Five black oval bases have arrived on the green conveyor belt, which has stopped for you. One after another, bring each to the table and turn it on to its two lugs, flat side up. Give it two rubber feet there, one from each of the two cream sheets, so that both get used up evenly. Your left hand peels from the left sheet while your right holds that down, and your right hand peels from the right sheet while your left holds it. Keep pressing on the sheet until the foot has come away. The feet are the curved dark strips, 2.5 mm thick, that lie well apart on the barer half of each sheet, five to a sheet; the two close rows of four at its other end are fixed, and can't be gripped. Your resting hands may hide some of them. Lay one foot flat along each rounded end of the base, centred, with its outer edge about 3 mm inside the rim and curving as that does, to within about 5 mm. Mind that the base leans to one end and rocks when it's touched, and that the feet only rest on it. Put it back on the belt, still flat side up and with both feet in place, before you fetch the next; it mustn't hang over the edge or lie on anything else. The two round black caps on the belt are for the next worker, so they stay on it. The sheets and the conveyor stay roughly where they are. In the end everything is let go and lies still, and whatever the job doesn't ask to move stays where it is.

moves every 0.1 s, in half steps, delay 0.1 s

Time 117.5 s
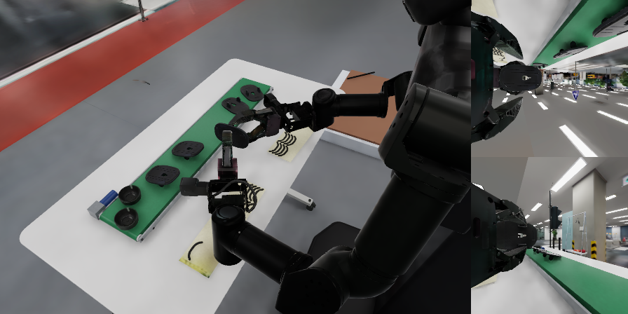C546 R495667437406500466500600499061e636643450 L495666431497500600500400500096e546639309

R497492506
R497494506
R497494504
R499496504
hold
hold
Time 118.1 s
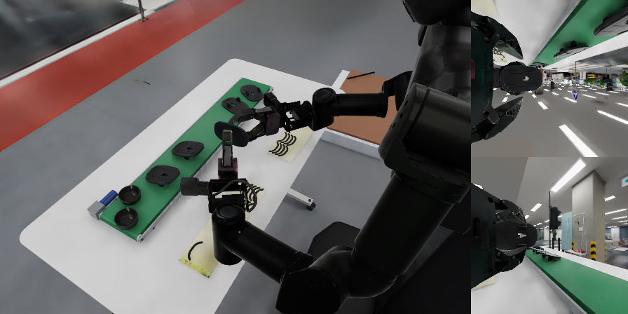C546 R495666438406499467499600499061e636643450 L495666431497500600500400500096e546639309

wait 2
L502500512
L505498523
L507500523
L505500519
L505502517
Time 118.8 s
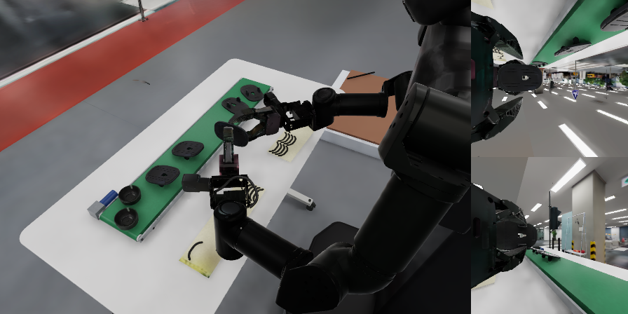C546 R495666438406499467499600499061e636643451 L496665435497499600500400499096e547640311

L505502517
L508502515
L508502515
L504502511
L506500511
